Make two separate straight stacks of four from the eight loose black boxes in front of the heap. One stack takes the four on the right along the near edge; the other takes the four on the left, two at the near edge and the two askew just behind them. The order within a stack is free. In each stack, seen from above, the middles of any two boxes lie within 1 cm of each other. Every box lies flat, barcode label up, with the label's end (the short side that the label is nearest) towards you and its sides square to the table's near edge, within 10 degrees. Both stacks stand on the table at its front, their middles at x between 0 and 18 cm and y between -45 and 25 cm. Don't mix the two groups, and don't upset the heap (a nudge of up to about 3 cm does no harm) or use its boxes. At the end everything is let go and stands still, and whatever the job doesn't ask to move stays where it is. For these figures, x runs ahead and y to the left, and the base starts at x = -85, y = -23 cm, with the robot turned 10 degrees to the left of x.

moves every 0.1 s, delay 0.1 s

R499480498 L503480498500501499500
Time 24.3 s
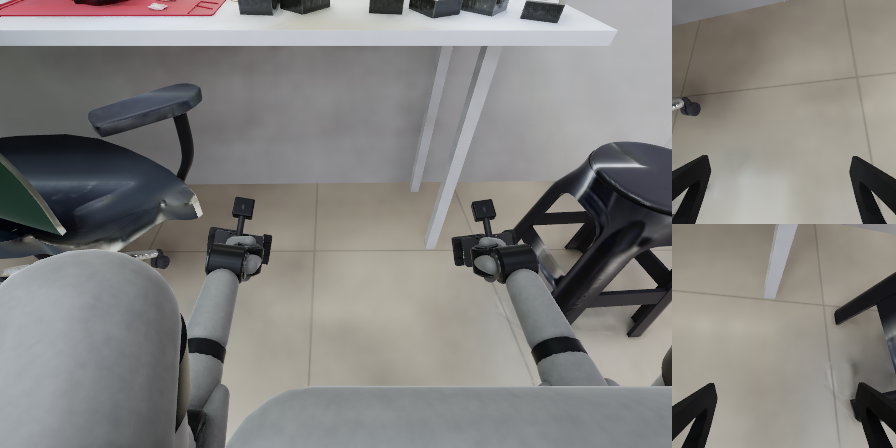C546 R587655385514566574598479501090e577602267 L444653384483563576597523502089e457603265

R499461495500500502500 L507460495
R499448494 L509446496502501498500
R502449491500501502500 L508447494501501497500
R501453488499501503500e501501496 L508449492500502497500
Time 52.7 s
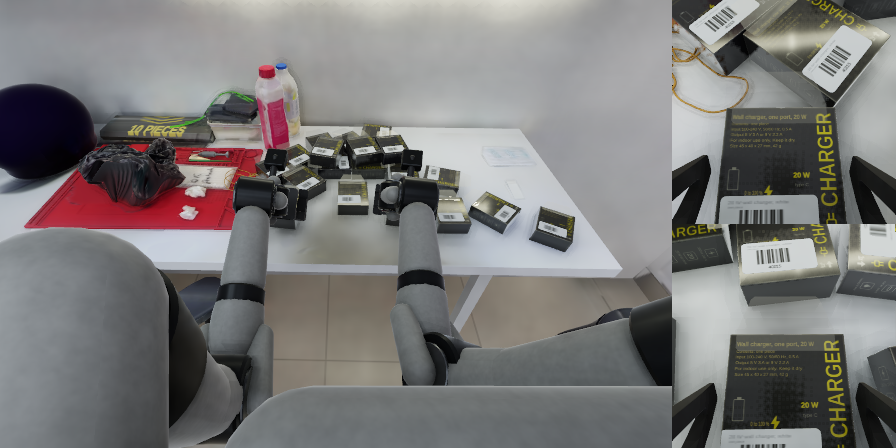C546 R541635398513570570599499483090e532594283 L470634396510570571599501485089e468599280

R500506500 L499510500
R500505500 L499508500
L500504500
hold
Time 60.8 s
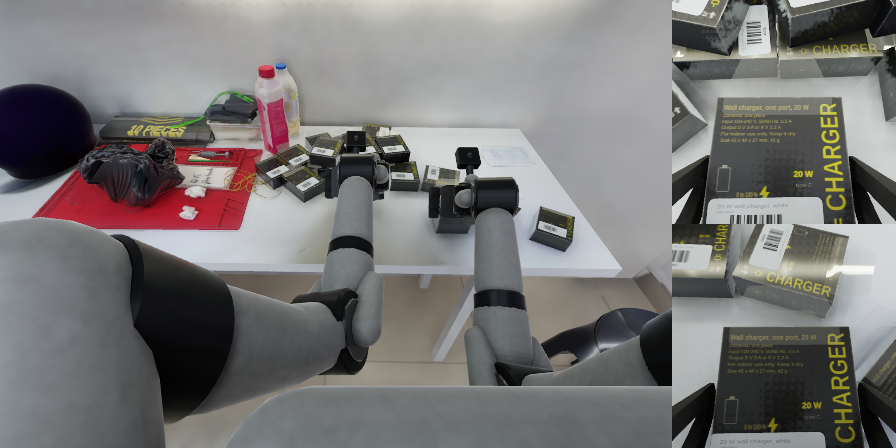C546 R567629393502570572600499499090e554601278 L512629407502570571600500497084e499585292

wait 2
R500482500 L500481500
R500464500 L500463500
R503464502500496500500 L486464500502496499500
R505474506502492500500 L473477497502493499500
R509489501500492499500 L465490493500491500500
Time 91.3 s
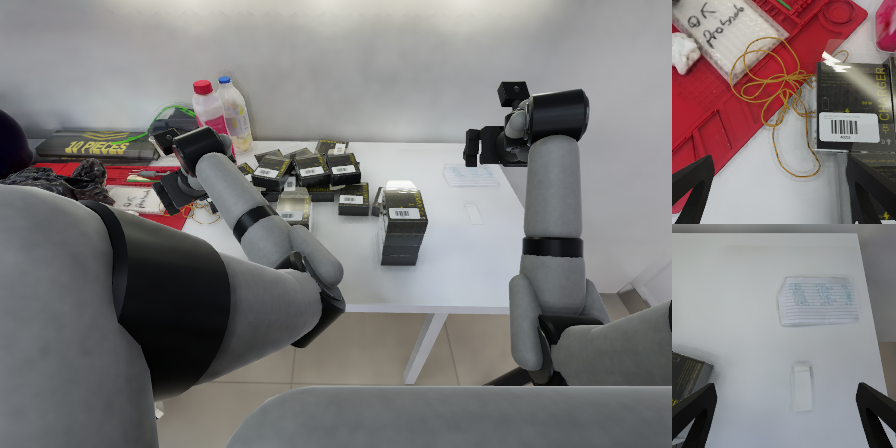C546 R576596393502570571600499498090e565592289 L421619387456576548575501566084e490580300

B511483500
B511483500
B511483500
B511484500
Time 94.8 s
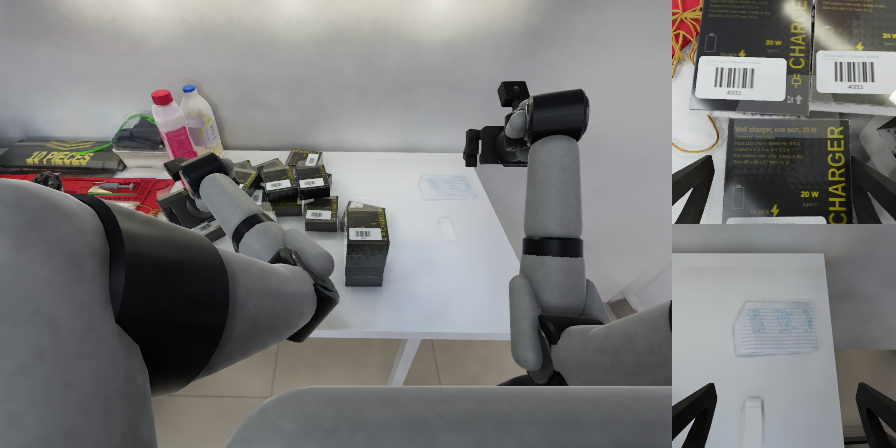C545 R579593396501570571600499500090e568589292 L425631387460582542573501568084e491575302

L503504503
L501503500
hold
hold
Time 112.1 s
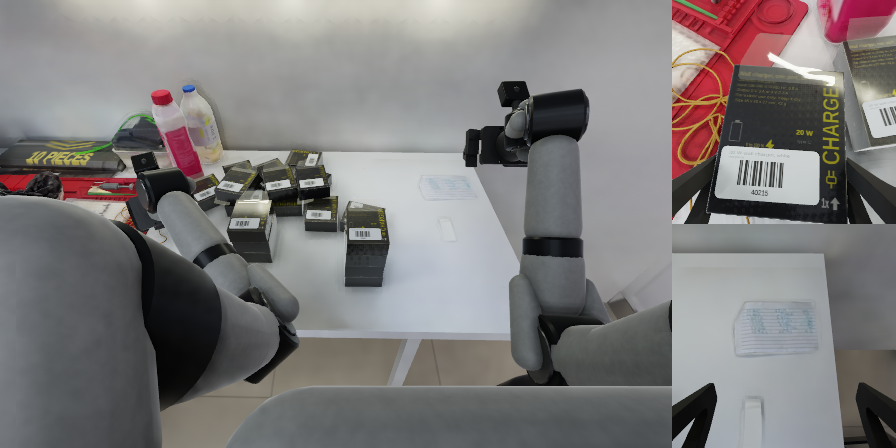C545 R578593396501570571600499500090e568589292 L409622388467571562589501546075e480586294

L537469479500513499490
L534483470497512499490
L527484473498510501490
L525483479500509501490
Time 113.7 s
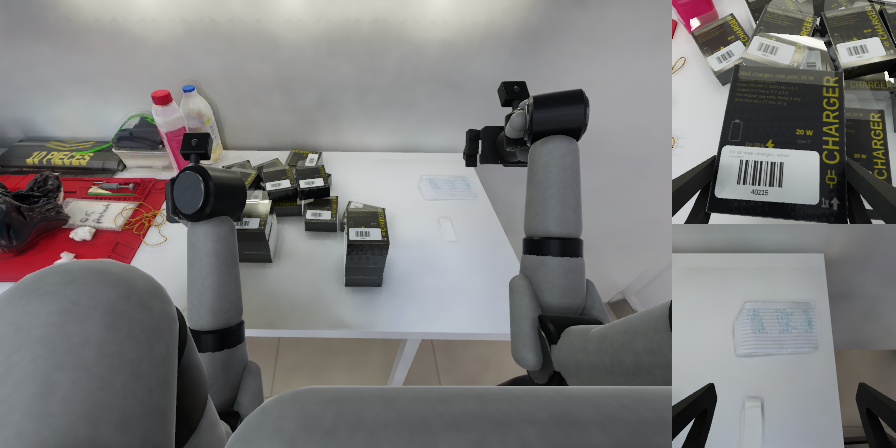C545 R578593396501570571600499500090e568589292 L447603368495570571600502506075e471603269

L508499495500502499490
L508499495
L505499496
L503499498
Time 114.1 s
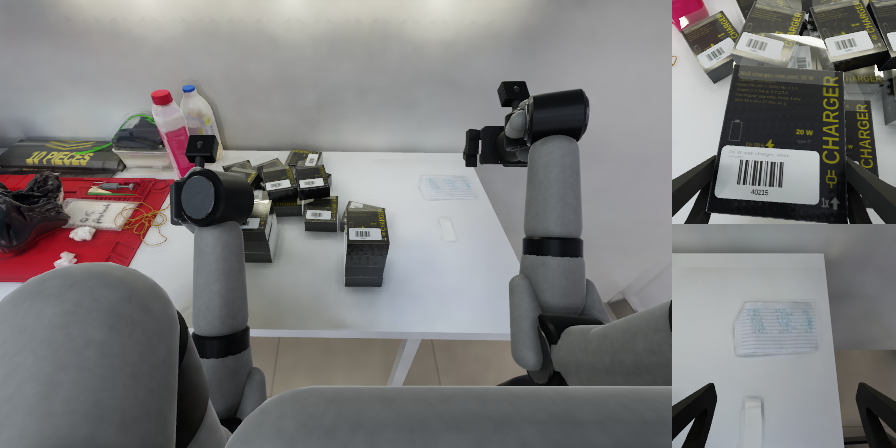C545 R578593396501570571600499500090e568589292 L450603367496570571600502504075e472603268

L502499499
L502499499
L502499499
L502499499
L502499499
hold
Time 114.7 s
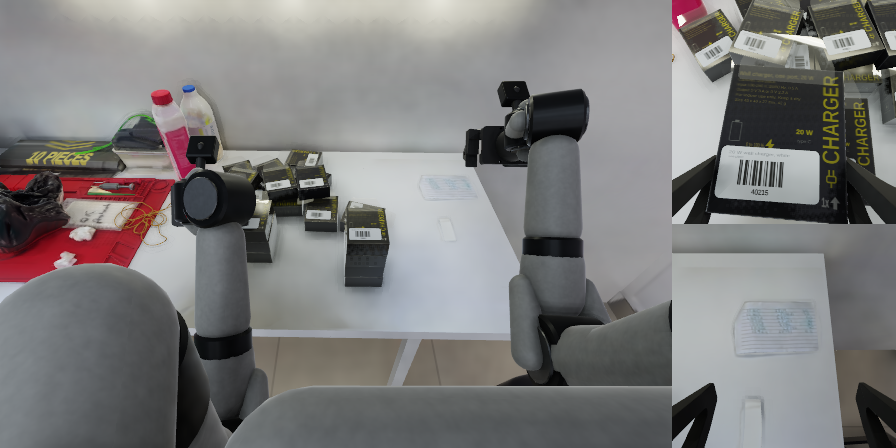C545 R578593396501570571600499500090e568589292 L450603366497570571600501504075e472604267

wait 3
L507499500
L513500500500497500490
L516502501e528500502
L512504501
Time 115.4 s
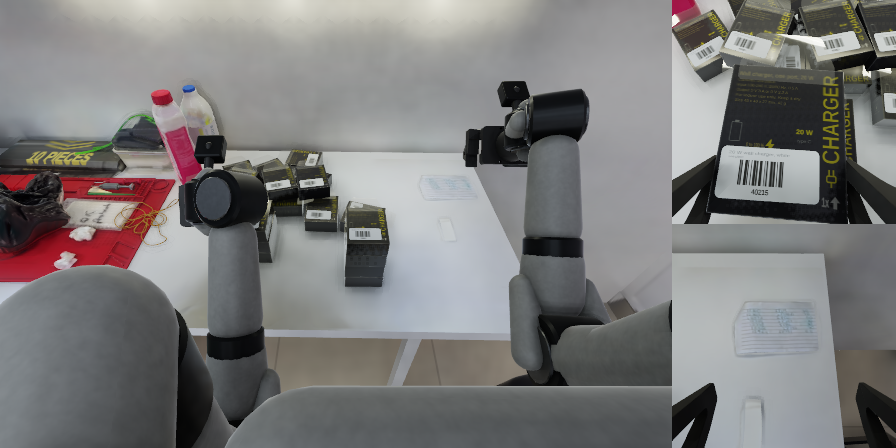C545 R579593396501570571600499500090e568589292 L454603366496570572600501505075e476604268

L510506501
L509507501
L504505500e523498499
L503506500e527497499
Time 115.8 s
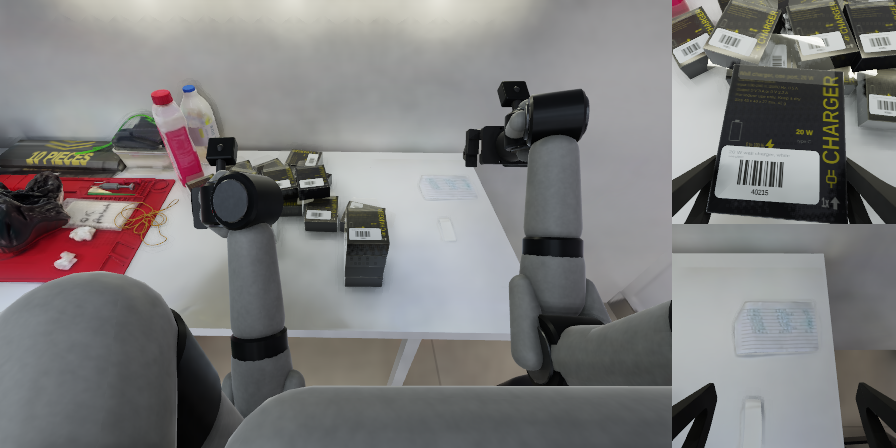C545 R579593396501570571600499500090e568589292 L457603366494569572600501507075e484604267

Re501499500 L506506501e512498499
L506508501
Re500499500 L502505501e497500498
L503506500
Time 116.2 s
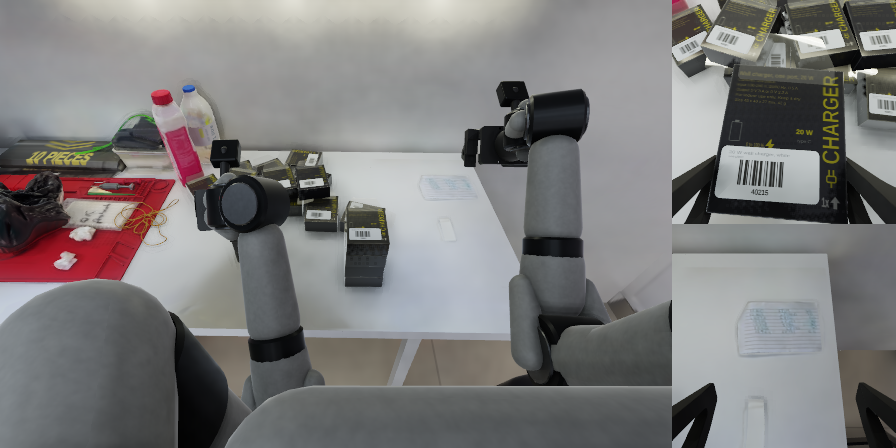C545 R578593396500570571600500500090e568589292 L460605366496569572600499507075e489604267

Re500499500 L501503501e496500499
L501504501
L500502500
hold
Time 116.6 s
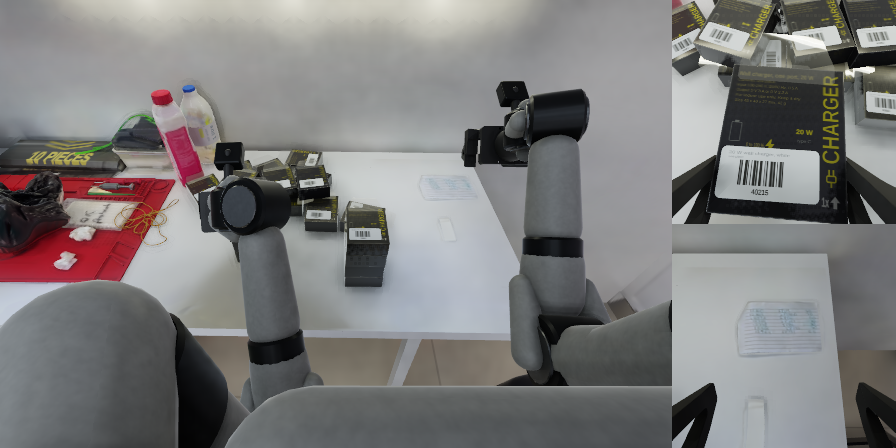C545 R578593396500570571600500500090e568589292 L460606367496570572600499507075e489604266

hold
L499502500
hold
L500501501499500501516
L500501500499500500516
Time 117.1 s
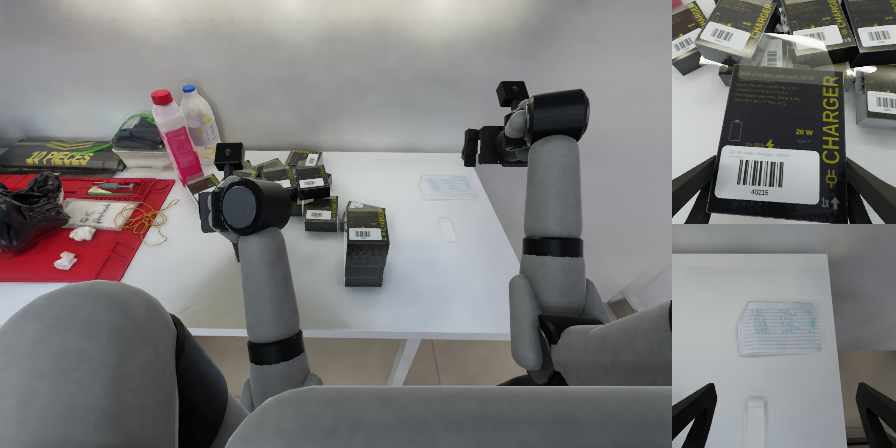C545 R578593396500570572600500500090e568589292 L460606367495570571600500507077e489604266

L500500500500500500513
hold
L500498501
hold
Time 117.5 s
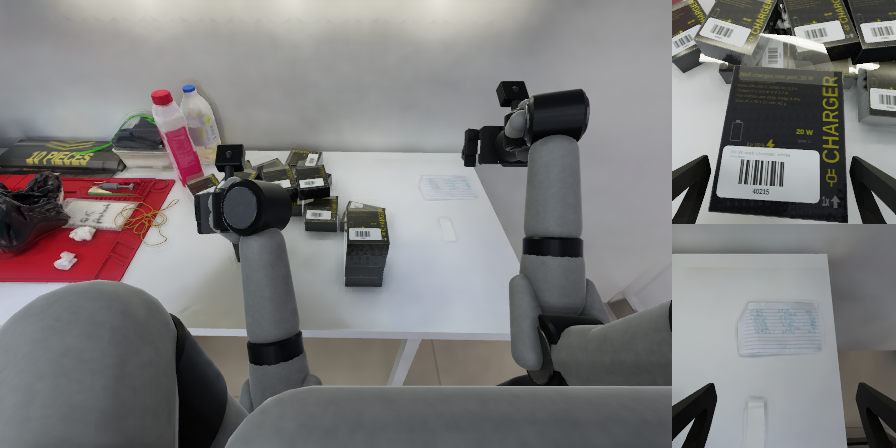C545 R578593396500570572600500500090e568589292 L460607366495570571600500507089e488604267

hold
L500482500
L500466500
L479455504
L465457505e539479535
L471474503e542484523
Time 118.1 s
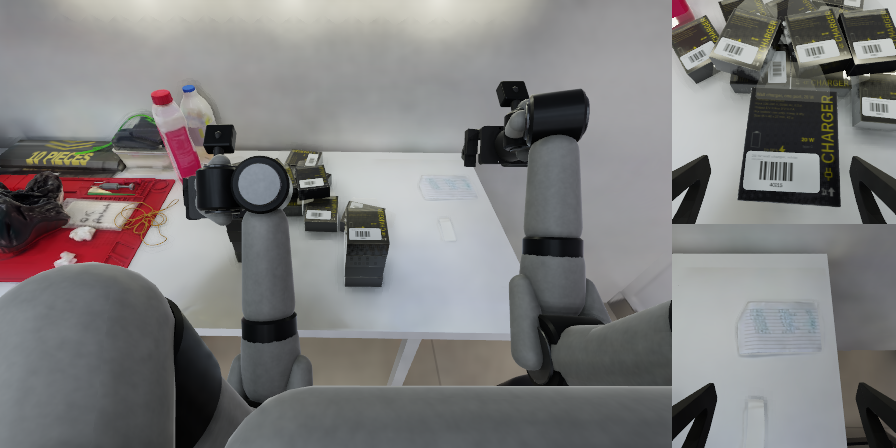C545 R578593396500570571600500500090e568589292 L452594366493571570600504506089e486601273

L496489501501500497500e526490511
L502497500
hold
hold
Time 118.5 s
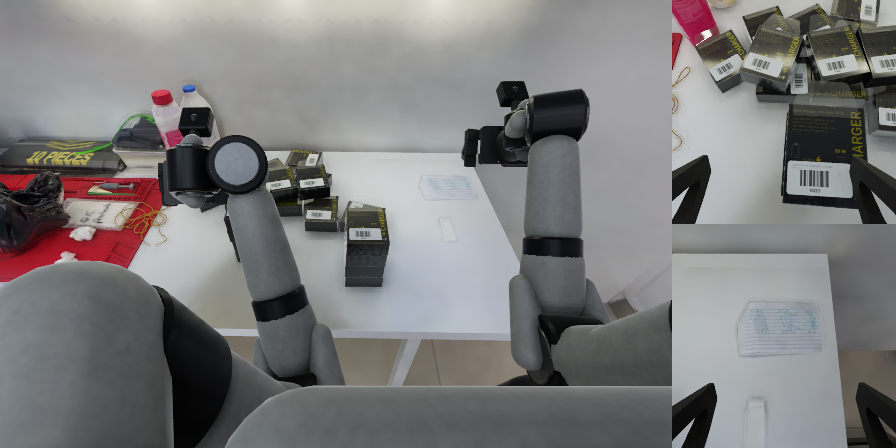C545 R578593396500570571600500500090e568589292 L451592367495570571600501506089e494598278

hold
hold
hold
hold
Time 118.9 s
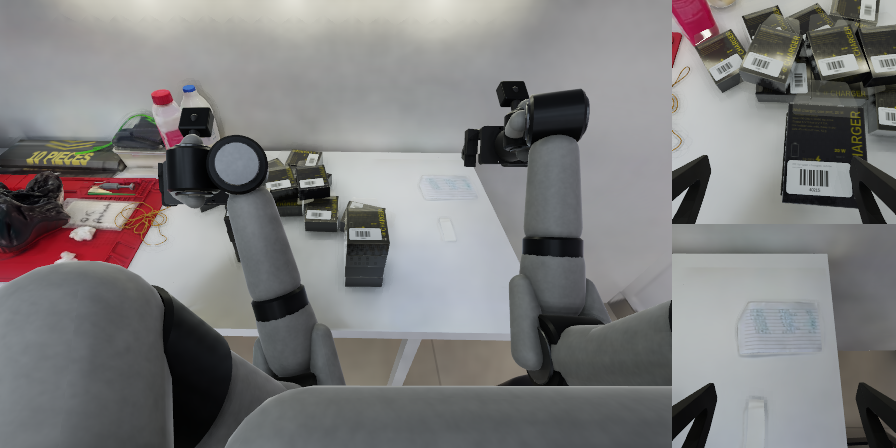C545 R578593396500570571600500500090e568589292 L451592367495571571600501506089e494598278

hold
hold
hold
hold
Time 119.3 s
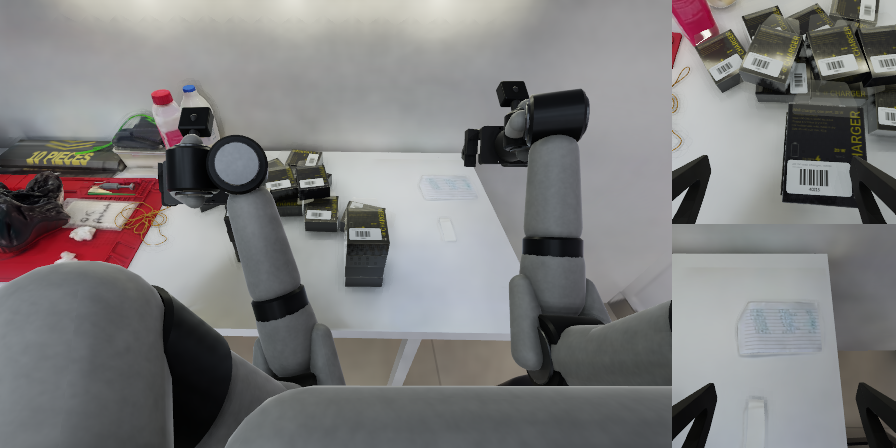C545 R578593396500570571600500500090e568589292 L451592367495570571600501506089e494598278

hold
hold
hold
hold
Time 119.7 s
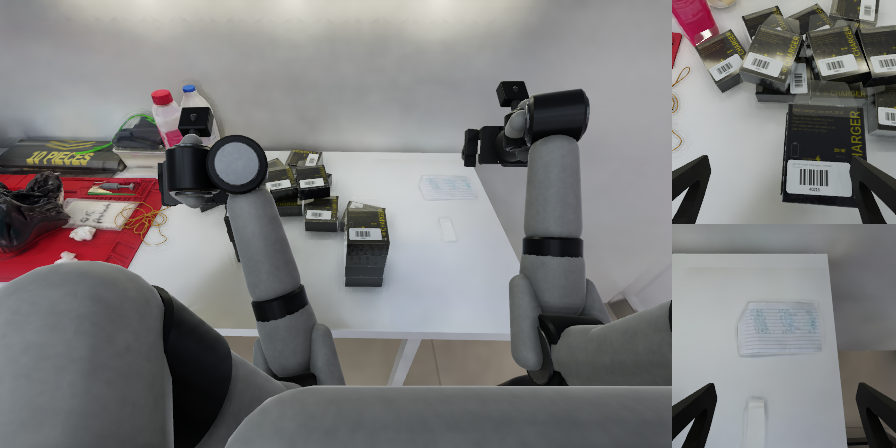C545 R578593396500570571600500500090e568589292 L451592367495570571600501506089e494598278

hold
hold
hold
hold
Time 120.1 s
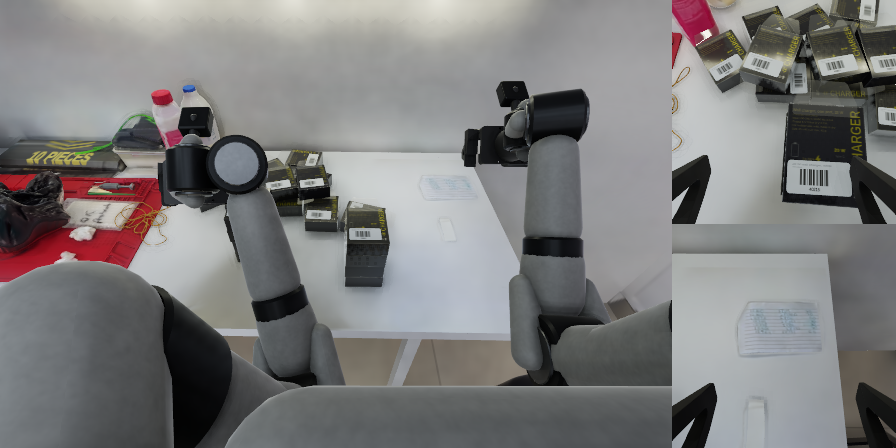C545 R578593396500570571600500500090e568589292 L451592367495570571600501506089e494598278

done
